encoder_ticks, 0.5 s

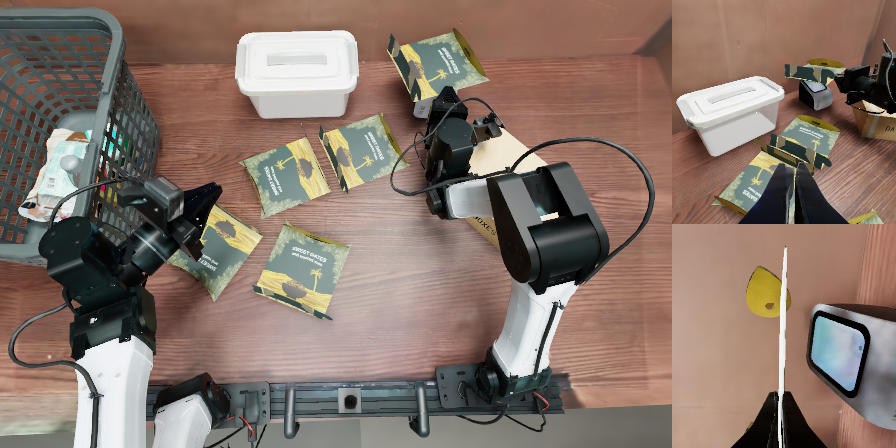R joints 8 123 55 61 24 88, 545 -235 137, 97 -25 -8, -9 -4 -99, 1. L joints 17 56 31 9 57 12, 306 189 264, 74 -66 -15, -66 -75 2, 0. Camera 60 29 792, 33 -3 -94, -8 -100 0
2142,3442,2670,2739,2317,3053,1,2239,2686,2403,2146,2699,2186,0

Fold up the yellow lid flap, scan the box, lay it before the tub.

2154,3471,2723,2713,2424,3075,0,2239,2686,2403,2147,2699,2186,0
